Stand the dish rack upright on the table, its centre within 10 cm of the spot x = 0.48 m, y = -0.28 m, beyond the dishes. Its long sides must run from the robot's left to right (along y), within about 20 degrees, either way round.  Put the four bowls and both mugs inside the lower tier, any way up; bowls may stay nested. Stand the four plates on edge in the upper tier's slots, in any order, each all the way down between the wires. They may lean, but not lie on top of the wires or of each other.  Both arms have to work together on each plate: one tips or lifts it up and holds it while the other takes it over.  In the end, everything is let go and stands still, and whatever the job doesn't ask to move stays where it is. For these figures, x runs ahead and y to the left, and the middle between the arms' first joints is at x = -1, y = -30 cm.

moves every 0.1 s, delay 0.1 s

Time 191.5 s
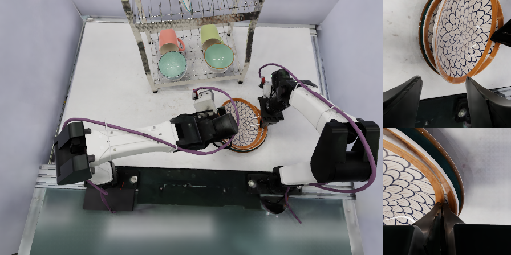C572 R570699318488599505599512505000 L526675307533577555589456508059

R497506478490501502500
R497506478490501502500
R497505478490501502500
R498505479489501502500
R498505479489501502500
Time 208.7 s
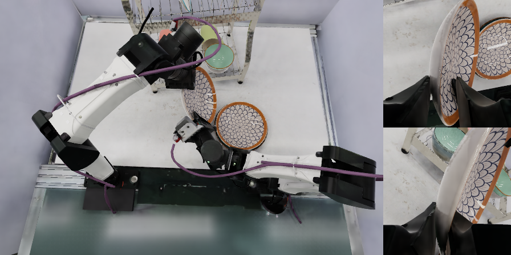C572 R501667316453516587571449548011 L498647335523586545597481486034

R505497503506501491490 L476474476499500508500
R506498503506502490490 L474483477499500511500
R508497504506503490490 L457501473496500515514
R511496506507505490490 L440522473494498520514
R514494508508508491490 L439535479492497523510
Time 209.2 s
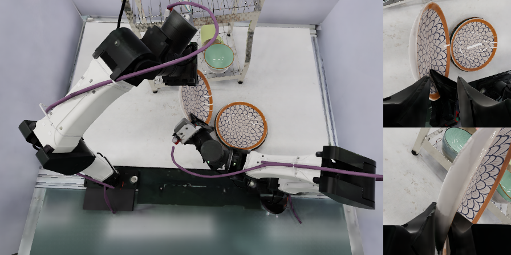C572 R499668315447518583568450554011 L501631329536580548593469482043

R515492509508509492490 L433536481493497523500
R515492510508509492490 L443533490494497523500
R516476510509508496490 L437540488494498524512
R517461509509507499490 L433540487495498523512
R517461510509508499490 L439540488494499524509
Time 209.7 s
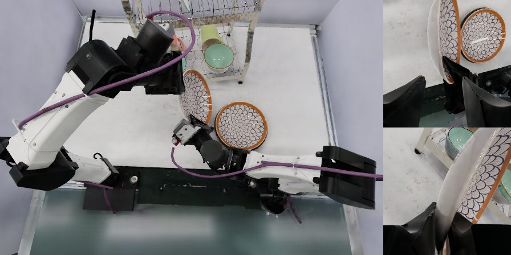C572 R498668314445519581566450556011 L489633323535581547594468484055

R517449510510508503490 L436536487495499522500
R514456512510509501490 L448532491496500522500
R513450512510508502490 L454538493494500523500
R513439513510508505490 L462535495494500523500
R514427513510507509490 L467535497493499523500
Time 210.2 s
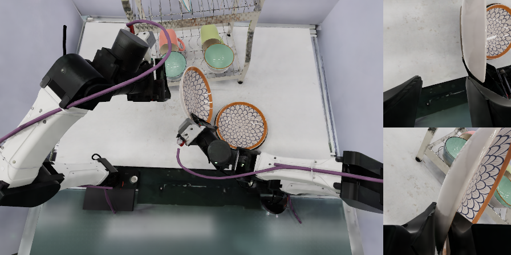C572 R500661312442516580566453558011 L480634321535580549594469484060

R514432514510508508490 L467535498493499523500
R514432513510508509490 L466535498493498523500
R514435513509508508490 L466535498493498523500
R514433512509508508490 L466535498493498523500
R515440512508508507490 L466535498493498523500
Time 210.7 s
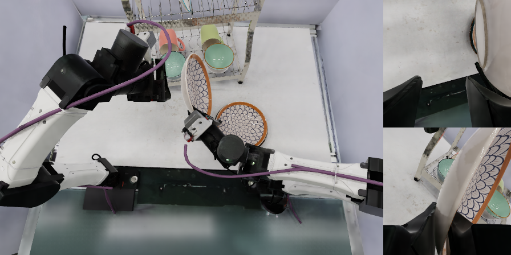C572 R500645313438507578570459559011 L480634321535580549594469483060

R515434512509508509490 L466535498493498523500
R517432513509508509490 L466535498492498523500
R517427513509507510490 L466535497492498523500
R517435512508508509490 L469532497493498521500
R517432513508507510490 L470529496493498520500
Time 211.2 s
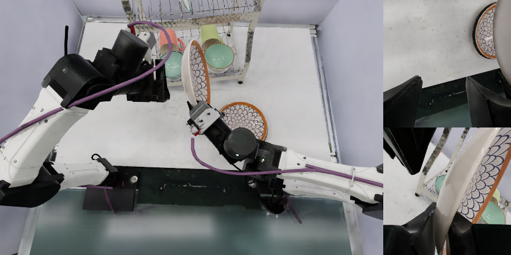C572 R500631313436499577572465560011 L479635321534581548594471483060

R518432514508507511490 L471529496493498520500
R518428516508507511490 L471528496493498520500
R518436515508507510490 L471528496493498520500
R518433516509507511490 L471528496493498520500
R518432518509506511490 L471528496493498520500
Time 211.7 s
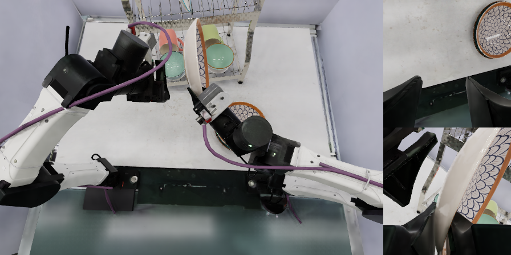C572 R500617316435491575574473561011 L479635321534581548594471482060

R518427521509506512490 L471528496493498520500
R517435518509507511490 L472526496494498518500
R515437521509506511490 L488526491495496513500
R513442525508505510490 L507523487498494506500
R513437532508505511490 L523522484499493501500
